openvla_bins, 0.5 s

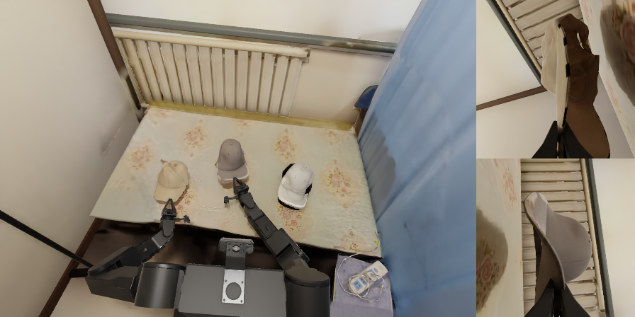R -17 111 1270, -44 -78 46, 8 -54 -84, 4. L -349 219 1231, -4 -86 51, -39 49 78, 4. Camera 1204, 2 -62 -79

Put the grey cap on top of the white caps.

129 128 128 128 128 128 0 128 128 128 128 128 128 0
